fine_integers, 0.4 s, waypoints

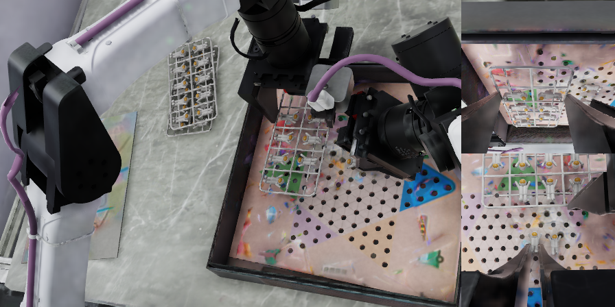R 301 -13 40, 6 84 -54, 100 -7 1, 10. L 360 71 51, -2 1 -100, -8 -100 -1, 76. Camera 2 -200 718, 36 44 -82, 21 -90 -39
30134,-1315,4048,-16806,-15779,-9212,979,35999,7057,5099,-31293,1201,389,7647

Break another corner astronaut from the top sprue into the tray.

30002,-1391,3531,-16621,-15725,-9229,0,36003,7055,5102,-31293,1201,387,3607
